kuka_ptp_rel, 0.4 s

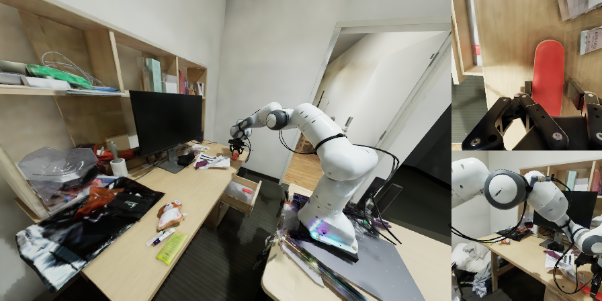R joints -28 61 -5 -68 5 129 47, 642 -397 14, 0 0 -100, 98 18 0, 55. Camera 180 600 554, 46 -79 -42, -83 -54 12

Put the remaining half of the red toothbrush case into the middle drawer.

PTP_REL {A1 -0.11, A2 0.21, A3 0.03, A4 0.45, A5 0.13, A6 -0.51, A7 -0.14}
GRIP(14.4)
